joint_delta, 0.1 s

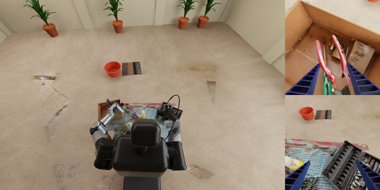R joints -11 -8 -7 -139 -15 87 -92, 442 -218 247, 81 13 -57, 16 -99 0, 103. L joints -47 41 -41 -72 18 77 6, 519 367 71, 41 47 -78, 72 -70 -4, 64. Camera -99 -11 1308, 56 1 -83, 2 -100 0

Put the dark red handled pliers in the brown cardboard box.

L487460491582481475481464
